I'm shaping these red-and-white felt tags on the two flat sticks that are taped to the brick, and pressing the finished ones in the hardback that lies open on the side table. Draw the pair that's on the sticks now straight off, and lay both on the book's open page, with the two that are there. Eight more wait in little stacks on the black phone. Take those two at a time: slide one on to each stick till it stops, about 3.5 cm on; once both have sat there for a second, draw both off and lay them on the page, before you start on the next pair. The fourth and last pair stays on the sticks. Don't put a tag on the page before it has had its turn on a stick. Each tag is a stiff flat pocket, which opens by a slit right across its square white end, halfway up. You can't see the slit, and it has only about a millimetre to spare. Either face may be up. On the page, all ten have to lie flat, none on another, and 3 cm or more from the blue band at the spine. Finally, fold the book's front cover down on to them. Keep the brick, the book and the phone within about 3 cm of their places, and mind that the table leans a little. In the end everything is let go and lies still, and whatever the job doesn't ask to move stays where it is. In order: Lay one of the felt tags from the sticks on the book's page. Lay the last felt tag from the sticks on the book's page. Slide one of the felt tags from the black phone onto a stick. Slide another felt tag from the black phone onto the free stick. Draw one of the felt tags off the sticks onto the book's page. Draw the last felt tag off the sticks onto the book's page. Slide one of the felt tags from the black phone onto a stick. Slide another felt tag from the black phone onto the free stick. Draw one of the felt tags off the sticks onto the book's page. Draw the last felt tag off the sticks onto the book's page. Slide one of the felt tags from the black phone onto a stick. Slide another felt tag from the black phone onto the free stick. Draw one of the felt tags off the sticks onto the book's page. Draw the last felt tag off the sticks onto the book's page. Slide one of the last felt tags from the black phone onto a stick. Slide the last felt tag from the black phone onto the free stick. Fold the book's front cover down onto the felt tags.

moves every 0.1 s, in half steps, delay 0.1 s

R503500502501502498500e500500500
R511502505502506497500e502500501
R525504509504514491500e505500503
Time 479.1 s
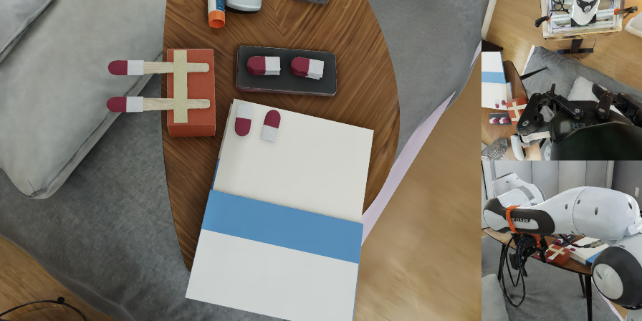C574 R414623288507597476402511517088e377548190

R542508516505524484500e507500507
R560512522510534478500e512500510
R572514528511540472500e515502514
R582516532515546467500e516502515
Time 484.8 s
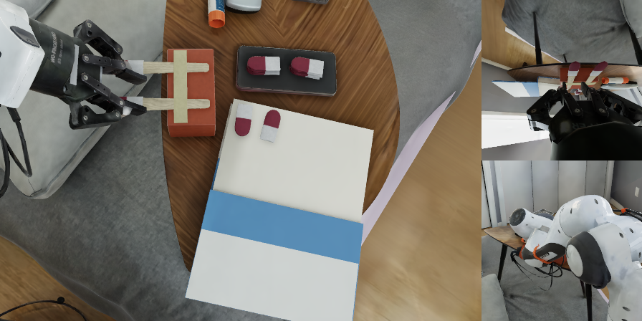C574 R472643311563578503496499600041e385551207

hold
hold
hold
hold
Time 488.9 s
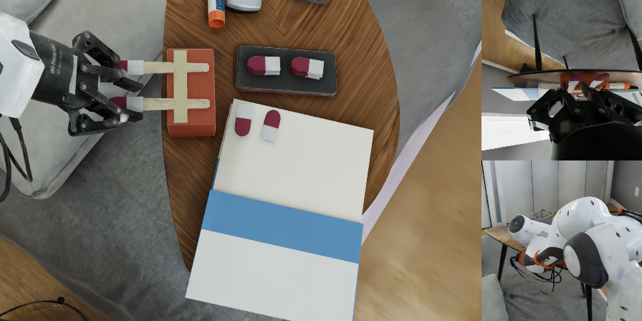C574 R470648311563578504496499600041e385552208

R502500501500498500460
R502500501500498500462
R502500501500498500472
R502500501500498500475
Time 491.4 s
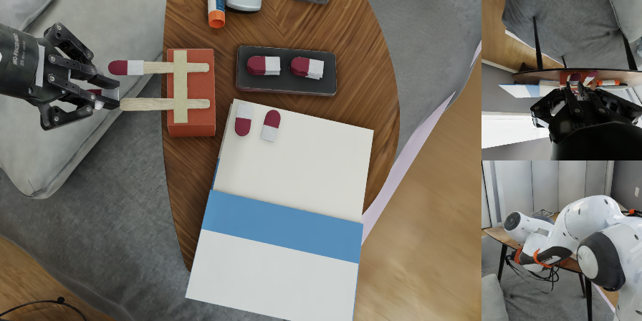C574 R465640310564577506494498600025e385550201

R599478498
R598484507
R601486514
R603488515
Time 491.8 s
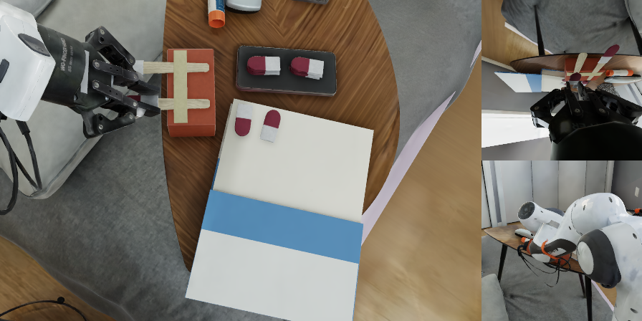C574 R479637306563577505494498600025e387550202

R606486517
R606486517
R608486518
R608486518
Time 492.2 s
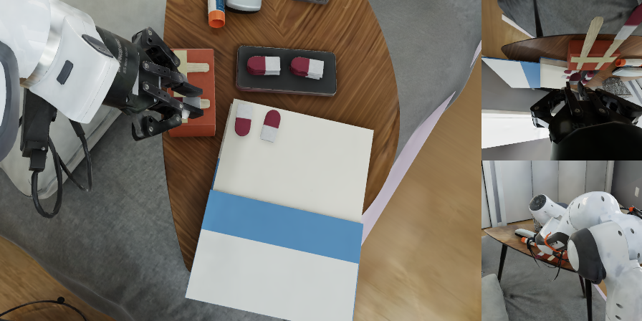C574 R494635305563578505495498600025e388552208

R609486519
R609486519
R607488520
R596490522
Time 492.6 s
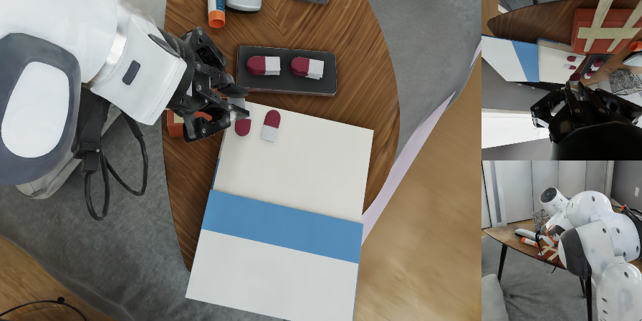C574 R508632304563578504495498600025e390555216

R577496524
R563498527
R552500527
R545500527
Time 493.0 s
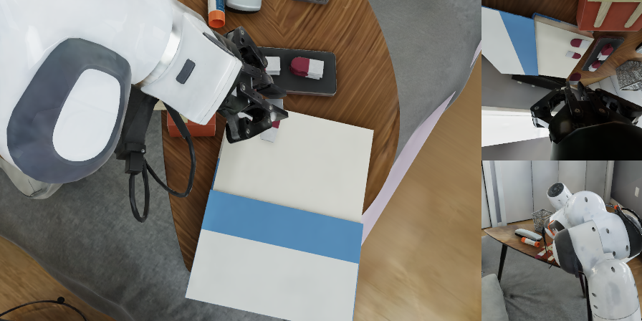C574 R519631303564577504495499600025e394558221

R538500525
R534500525
R530502524
R528504523
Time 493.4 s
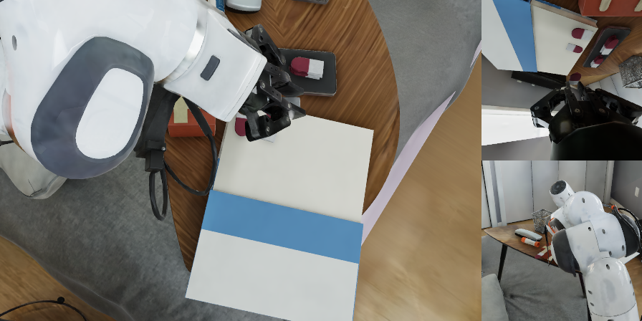C574 R524630304564577503495500600025e396560224

R526504522
R525506521
R519506522
R514506523
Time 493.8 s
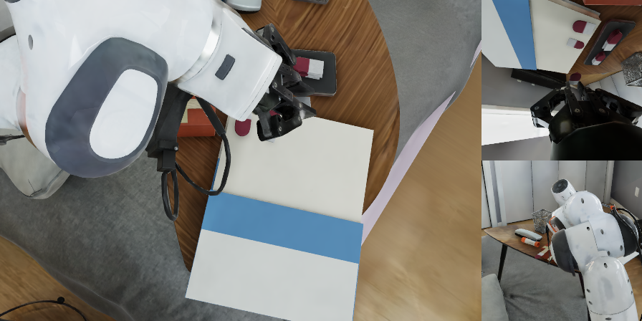C574 R528630303564577503495500600025e397561225

R508508524
R505508522
R505508522
R503508521
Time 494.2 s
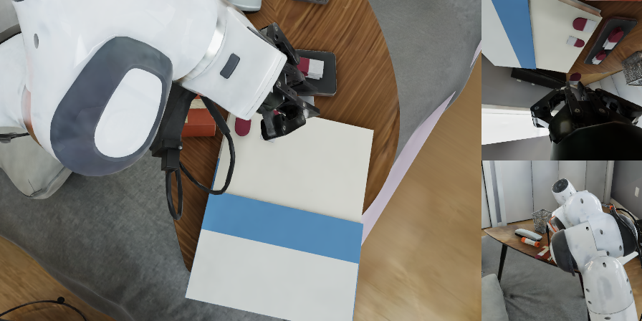C574 R528629304564577503495500600025e398562226

R505506518
R505506510
R502504504
hold
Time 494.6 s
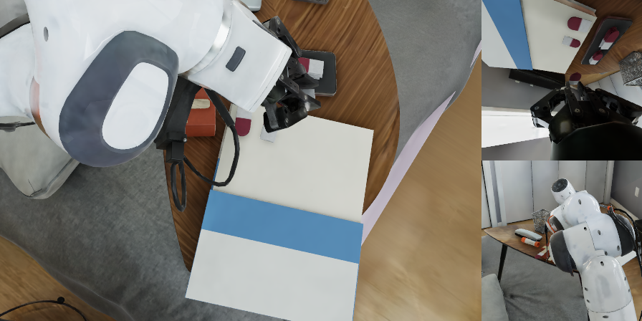C574 R529630307564577504495499600025e399563228

R498498496
R496496495
R495496497
R495498497
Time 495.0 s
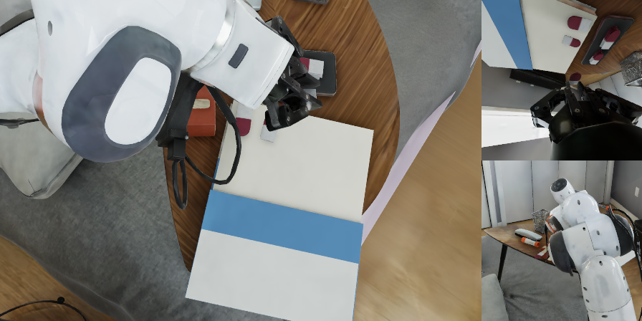C574 R529630307563577503495499600025e399564228

R495500497
R495500497
R495500497
R495500497
R504512498502486501490
R513524499502472501490
R520536499504458501490
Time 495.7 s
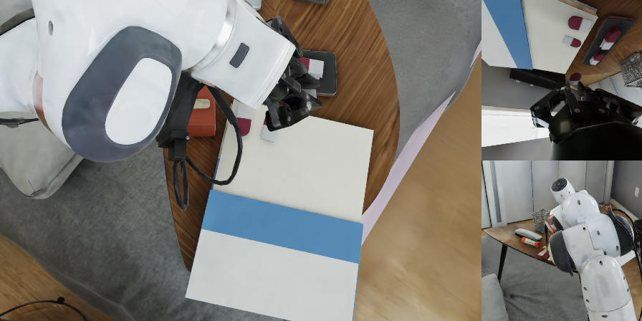C574 R530631307563578504493500600025e400564228

R525542498506450499490
R524542496506444499490
R519538496506444499490
R516532498507442497490
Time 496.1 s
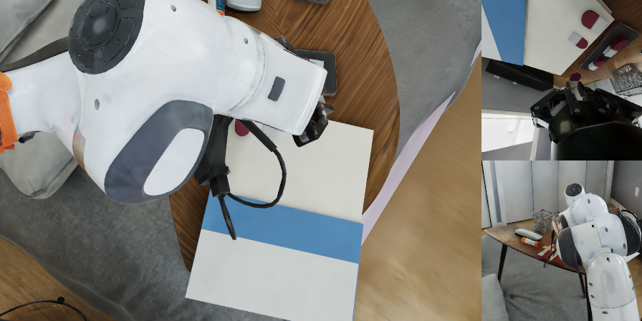C574 R534637307559579520469499595025e405564225

R513528499507444497490
R511526498507444497490
R511524498506444494490
R514524497506444494490
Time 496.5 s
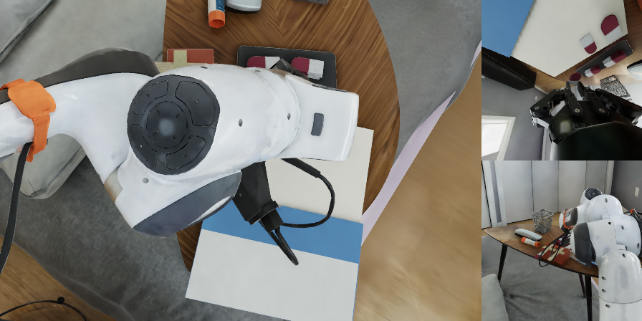C574 R536642308548579538443495582025e413564219

R519524496504446493490
R522530495503448495490
R526534500502448497490
R531538504504448498490
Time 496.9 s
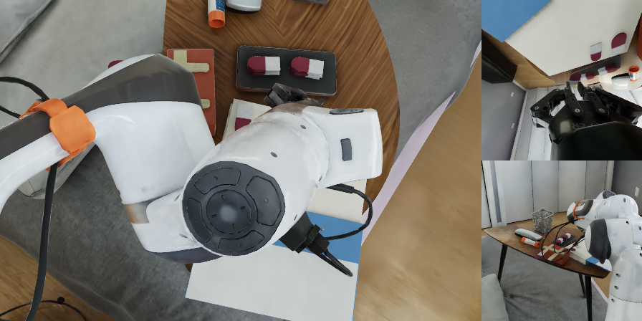C574 R536644306535577554419495559025e420566211

R534538506506446499490
R536544507506448499490
R537548505507450500490
R534542506507464500490
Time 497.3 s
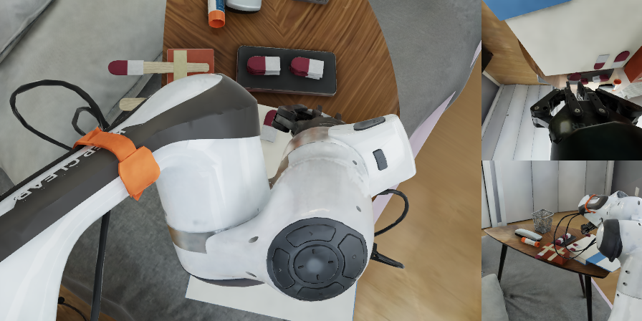C574 R537648306520577561407495536025e427570207

R531542508506476499490
R528540509504486501490
R521538509502492501490
R518536505502494501490
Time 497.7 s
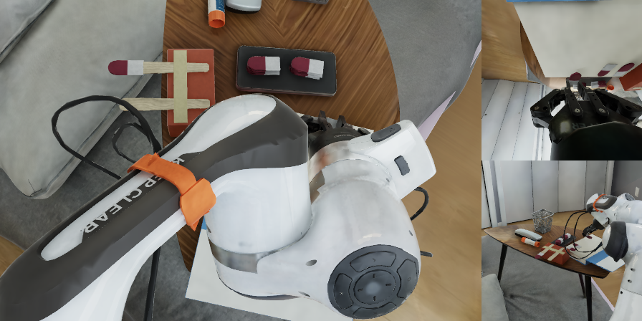C574 R539652307511575565402495522025e433575206

R519536500502496501490
R518536498
R518538495
R518534495
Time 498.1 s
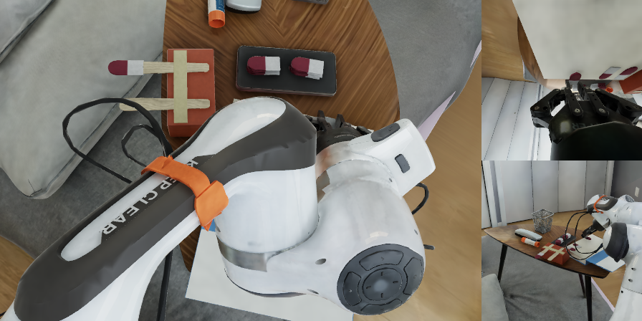C574 R539654308509575566402496518025e435577206

R517528497
R517524497
R518520495
R518520495
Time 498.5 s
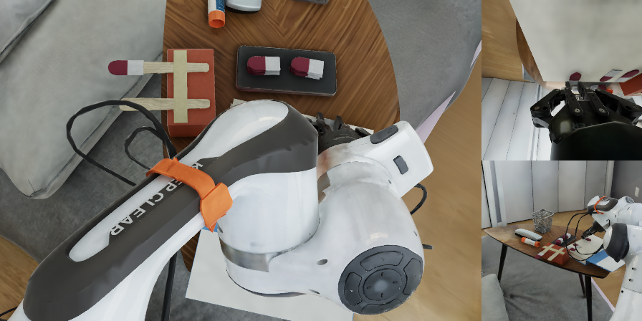C574 R539656308508575566402495517025e436578206

R518520495
R517520497
R514514497
R510508499
R506502499
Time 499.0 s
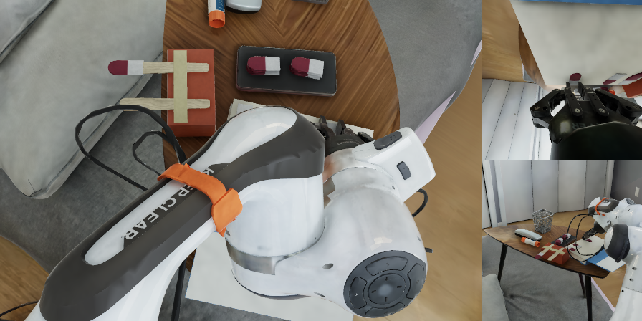C574 R541658307508574566402494518025e437579206

hold
hold
hold
hold
hold
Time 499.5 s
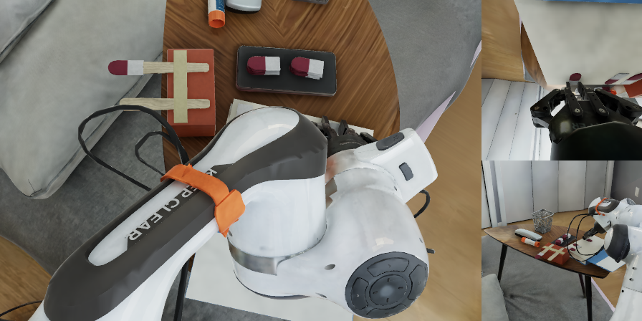C574 R542658307508574566402494519025e437580206

hold
hold
hold
R496500499
R496500499499500502514
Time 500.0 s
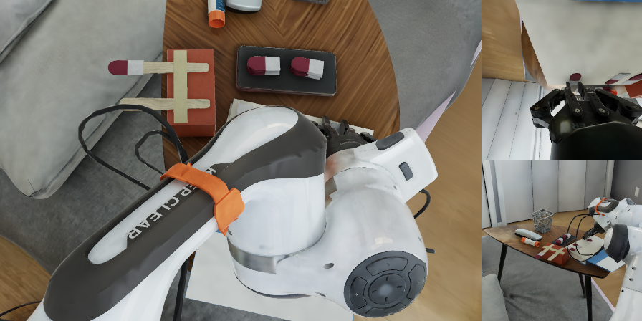C574 R542658307509574566402495519025e437580206

R496500499499500502507
R496500499499500502507
R497500498
R497498498
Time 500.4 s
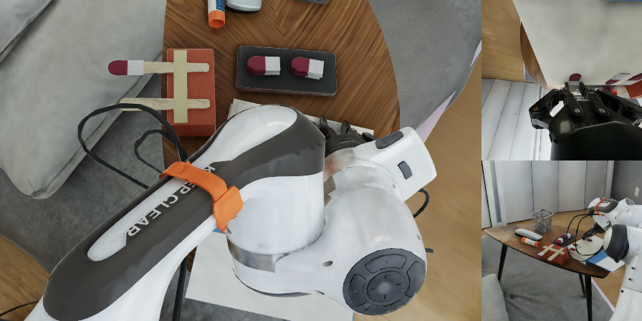C574 R542658308509575566402495519031e437580207

R498498496
R498498496
R498498496
R498498496
R498498496
R499476497500504500500
R499452497500508500500
R484420502498522499500
R468398505497532501500
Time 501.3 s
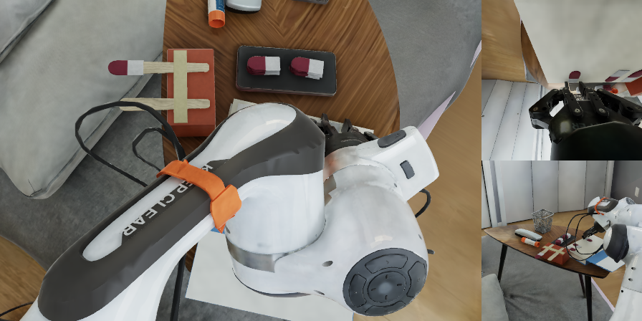C574 R542655308510574566403494522031e435578207

R439416513496538499511
R414446515494538498511
R397476514492538497508
R420498502495528497500
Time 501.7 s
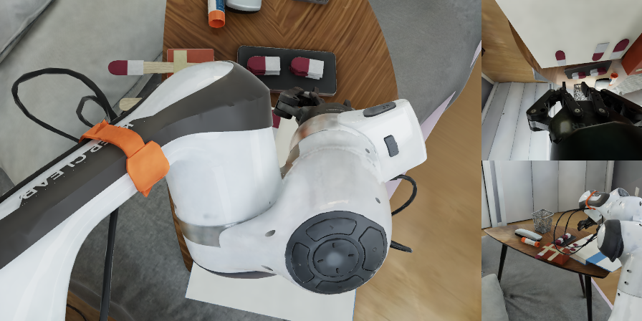C574 R535642312520575564408493538043e426569208

R422504499495530497500
R423504497495532497500
R418502501495534497500
R405498510495536497500
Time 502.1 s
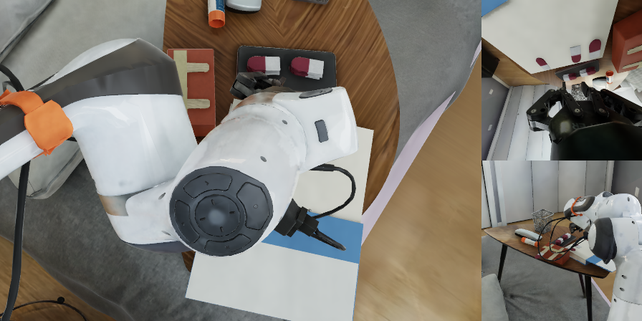C574 R524643314529576559415493552042e416562209

R399494513495540497500
R410492510495536497500
R412492510498536496500
R436492503499526497500
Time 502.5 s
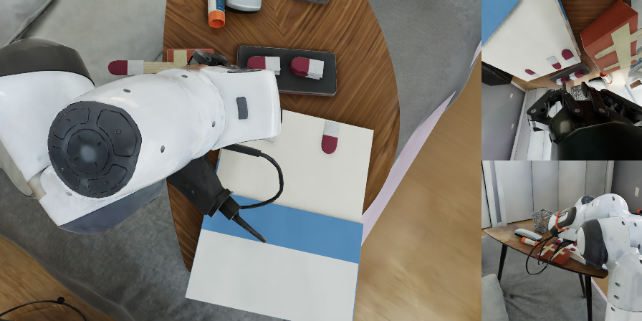C574 R511643317540577549427495568042e405558212

R436494506499526497500
R451496506499520497500
R458496509501516496500
R447496515499520497500
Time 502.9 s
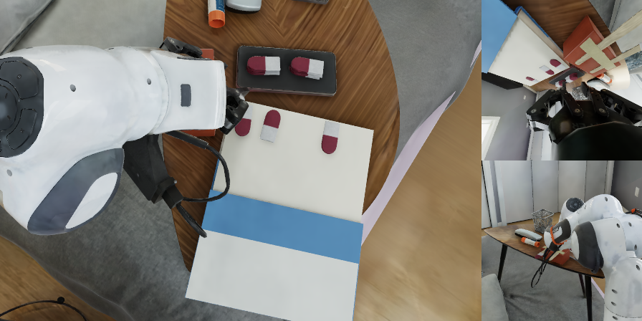C574 R502642317547578542438495578042e398555212

R454496515499518497500
R434496521498528496500
R443498518497522498500
R429496518497532498500
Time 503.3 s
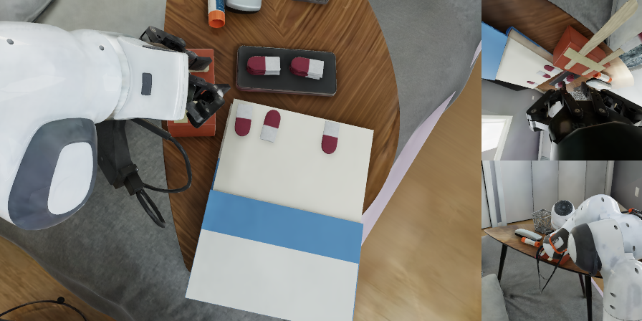C574 R497642319552577537447495585042e395554212

R418494520496538499500
R413490524494544498500
R418486527495542497500
R439482527496534495500
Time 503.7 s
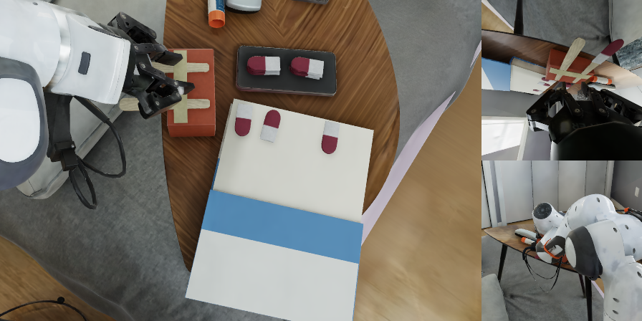C574 R482643320557579522468496595042e390553211

R455484525497530493500
R467486524497524493500
R473488523497520493500
R475488527495516492500
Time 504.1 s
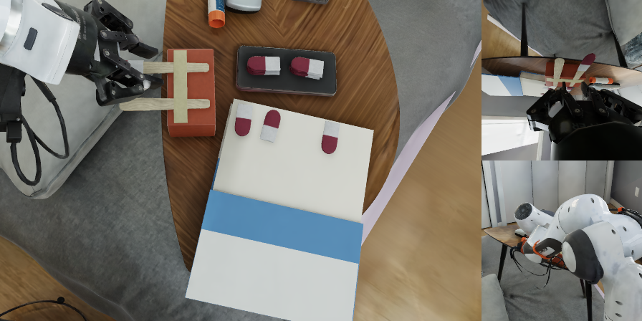C574 R476642321559579514482496598042e388553212

R478490526495514492500
R484492528495510492500
R486494529495508492500
R486496532495508492500
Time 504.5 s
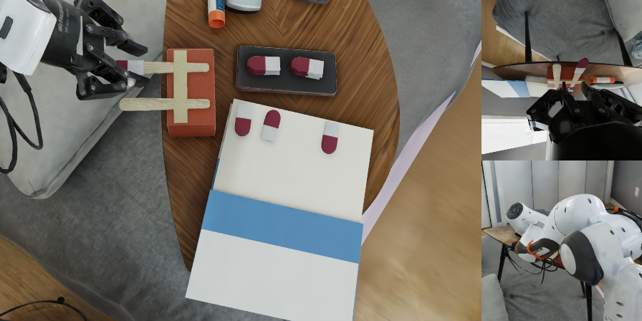C574 R472641321560579508491497599042e387553212

R485496531494508494500
R488496533496506495500
R494496532496502495500
R497498529496500495500
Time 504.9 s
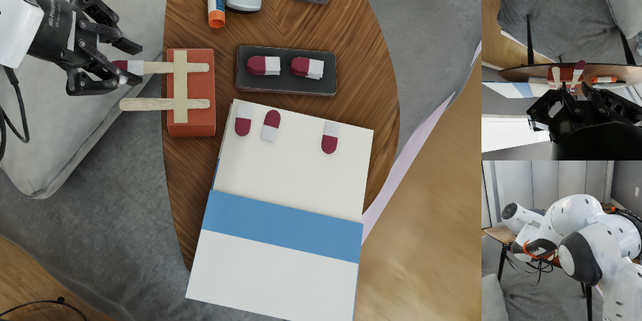C574 R471641321561579505496497600042e386553213

R499500528496498495500
R497500527496498495500
R497500527496496495500
R498500525498496496500
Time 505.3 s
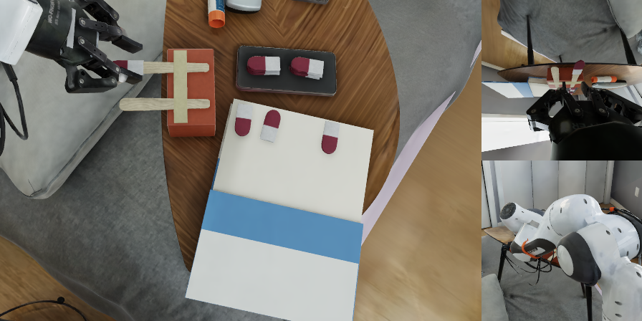C574 R470641322561579504496498600042e386554214

R500498519
R503498509
R503498502
R502498497
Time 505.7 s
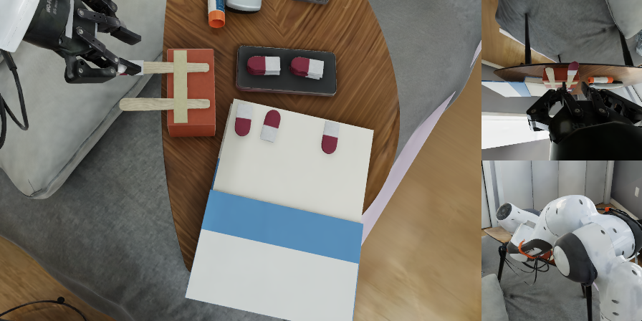C574 R470641325562578504495499600042e386555217

R501498496
R501498496
R499498494
R499498494
R499498494
R499498494
R499498494
R499498494
R498500496
